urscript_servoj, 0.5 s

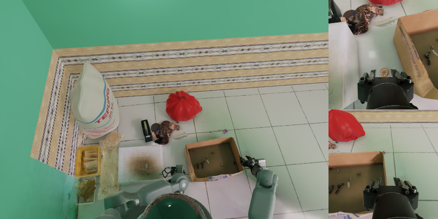R joints -67 64 53 82 -5 -39 -41, 459 -486 167, 61 8 -79, 12 -99 0, 40. L joints 40 -82 41 -73 -78 17 -63, 387 -59 61, 43 0 -90, -3 -100 -2, 46. Camera 69 21 1528, 47 1 -88, 4 -100 0
servoj([-1.1696, 1.1159, 0.9170, 1.4365, -0.0796, -0.6795, -0.7111]) # right
rq_move(149) # right
servoj([0.6992, -1.4362, 0.7118, -1.2806, -1.3553, 0.2883, -1.1050]) # left
rq_move(134) # left

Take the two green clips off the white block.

servoj([-1.1675, 1.1196, 0.9197, 1.4365, -0.0881, -0.6795, -0.7168]) # right
servoj([0.6994, -1.2693, 0.5387, -1.6903, -1.6062, 0.4617, -1.3967]) # left
rq_move(187) # left
